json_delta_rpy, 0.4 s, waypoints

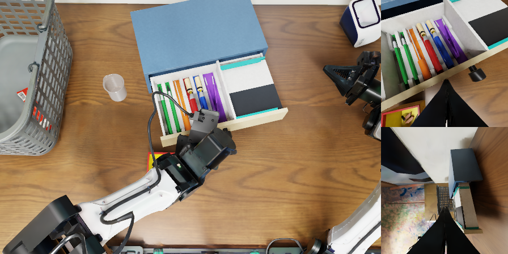R 444 -299 164, 54 84 -1, -2 0 -100, 0. L 288 8 99, 65 -16 -74, -22 -98 2, 0. Camera 33 39 898, 33 0 -94, 0 -100 0

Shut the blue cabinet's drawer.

{"right": {"position": {"x": -0.1, "y": 0.1, "z": 0.1}, "rotation": {"roll": 0.0, "pitch": 0.0, "yaw": 0.1}}, "left": {"position": {"x": 63.8, "y": 16.4, "z": -6.8}, "rotation": {"roll": 1.6, "pitch": 0.8, "yaw": -1.0}}}
